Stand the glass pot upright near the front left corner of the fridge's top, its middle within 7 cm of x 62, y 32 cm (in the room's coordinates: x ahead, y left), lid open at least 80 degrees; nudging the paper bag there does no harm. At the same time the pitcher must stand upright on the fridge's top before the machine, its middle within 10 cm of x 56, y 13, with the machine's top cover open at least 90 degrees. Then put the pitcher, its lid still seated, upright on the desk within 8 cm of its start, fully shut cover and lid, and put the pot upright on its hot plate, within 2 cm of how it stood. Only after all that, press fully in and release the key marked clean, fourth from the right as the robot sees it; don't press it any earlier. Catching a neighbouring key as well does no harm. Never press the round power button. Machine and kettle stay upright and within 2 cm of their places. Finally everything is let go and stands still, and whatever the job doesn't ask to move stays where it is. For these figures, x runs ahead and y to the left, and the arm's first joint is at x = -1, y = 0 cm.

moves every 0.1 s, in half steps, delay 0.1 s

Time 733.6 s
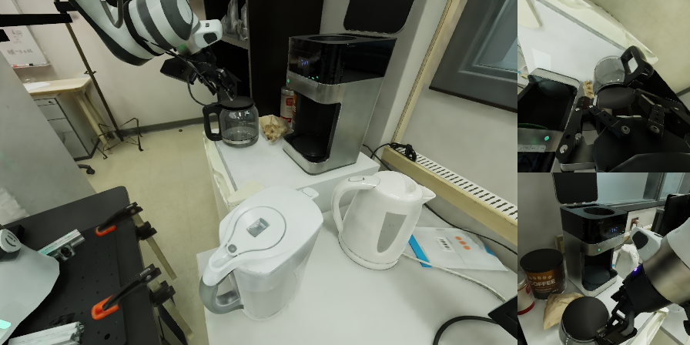C538 R473555428532589534426501567087e413438320

R485512492497498506500
R483512492497500505500
R483512492
R483512492
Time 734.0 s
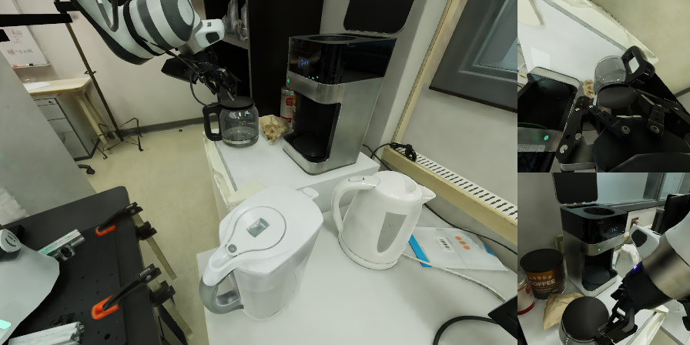C538 R474555428531589534425501566087e413438320

R485510492
R491506493
R497502494
R501500496
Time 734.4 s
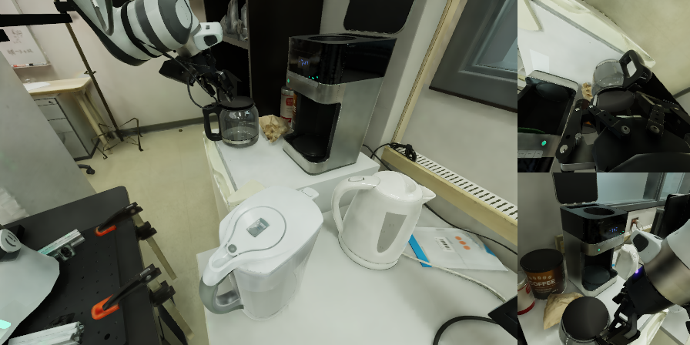C538 R471557428529590533425500566087e413437320

R501498496
hold
hold
hold
hold
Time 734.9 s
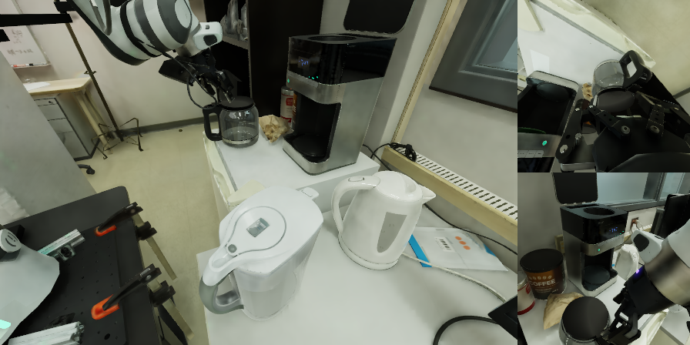C538 R471557427529590533425500566087e412437320

hold
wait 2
R505514503
R506524503
R509532505
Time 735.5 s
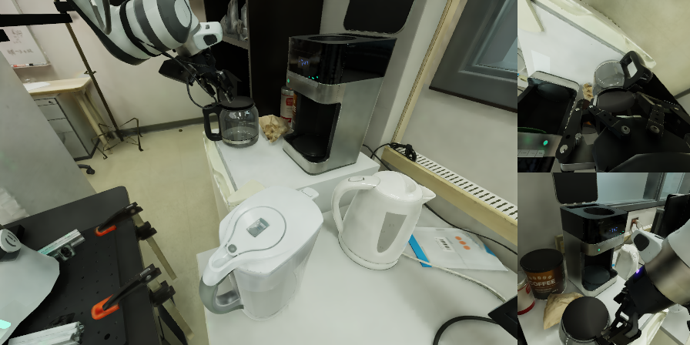C538 R472557427529590532425501566087e413437320

R509530507
R510530511
R508528517
R509528519
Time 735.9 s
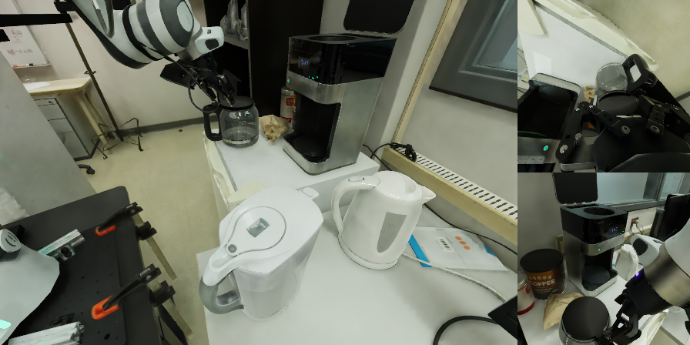C538 R472560425529591531425502566087e413438320

R509530523506498499500
R510530525506498499500
R512526527506498501500
R510520527506498501500
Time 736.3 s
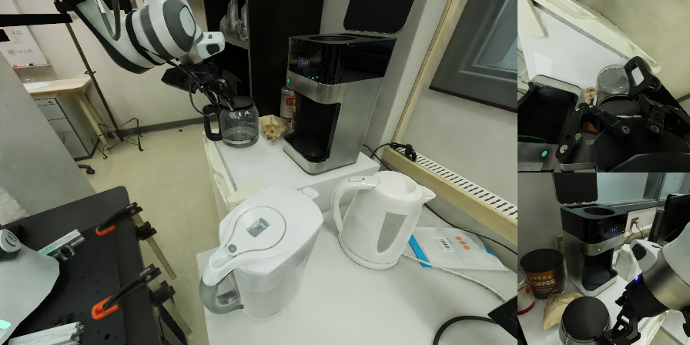C538 R473562424529591530425502566087e414439321

R510514529506498499500
R510514527506498499500
R510514527506498499500
R508514527506498499500
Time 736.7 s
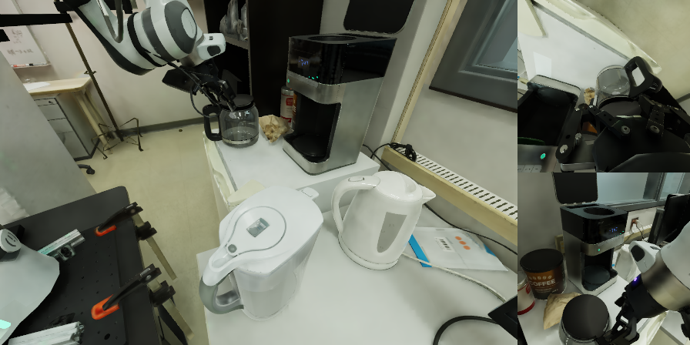C538 R473563425529591530425502566087e415439322

R507514523
R504512516
R503508510
R500504502
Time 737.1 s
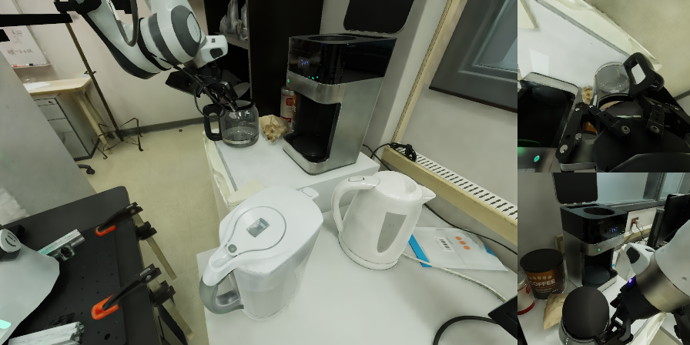C538 R474564428529590533424501565088e417441324

R498504498
R497504494
R497504494
R497504494
R497504494
R497504494
R497504494
R497504494
R497504494
R500502500497488496500
R501502504495476495500
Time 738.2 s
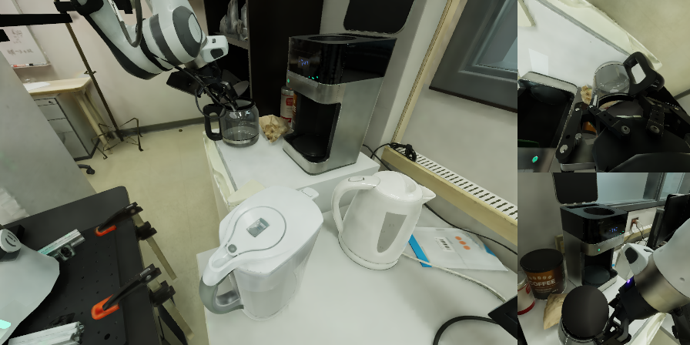C538 R474564429529590533424500565088e417441324

R501500510493464491500
R502500512492458489500
R502500512492454489500
R502500514492454489500
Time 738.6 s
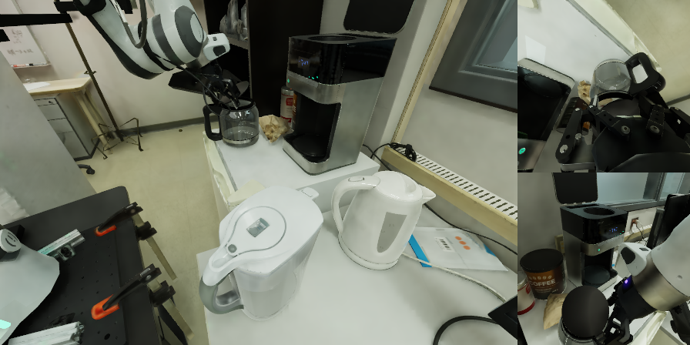C538 R475563430528589535416506553088e419441324

R497484506495466497500
R492468499498478502500
R485452492501486508500
R480436489501490510500
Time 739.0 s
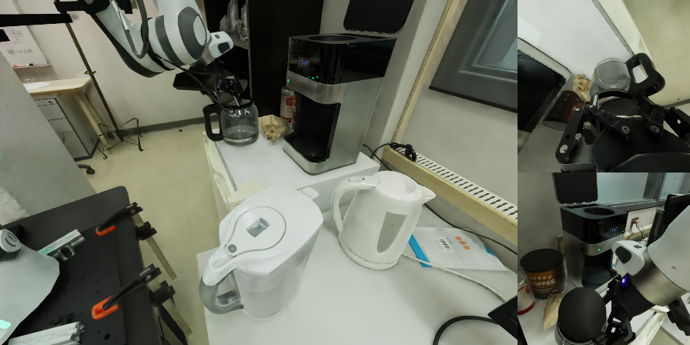C538 R475562432524589539408507540087e421442322

R461426479501490510500
R443418469499488508500
R428428462499488504500
R421440454496490501500
